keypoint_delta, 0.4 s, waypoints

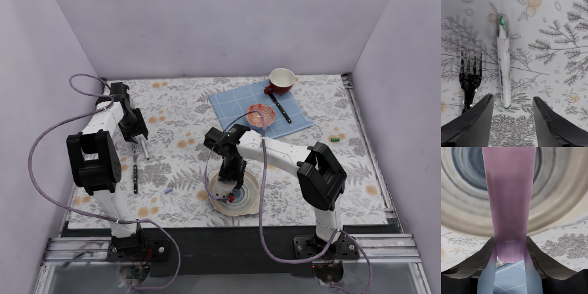R 24 867 415, -5 99 -10, -97 -2 26, 22. L -328 873 575, -2 96 29, 92 -10 38, 36. Camera 943, -2 86 52, 100 3 0

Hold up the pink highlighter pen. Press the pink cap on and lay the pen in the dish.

R500518483492500533535502515 L504516510484507489475496485
